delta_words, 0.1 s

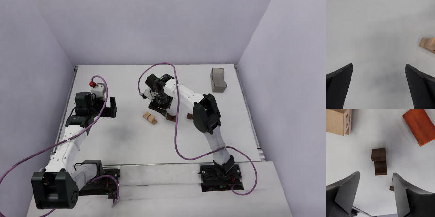R 39 870 498, -5 100 4, 39 -2 92, 56. L -263 784 466, 22 57 79, 97 -8 -21, 91. Camera 952, 2 86 51, 100 -3 0

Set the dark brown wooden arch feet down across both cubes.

R right 18 down 6 near 2 tipnear 3 ccw 3 tipright 5 open 1 L right 0
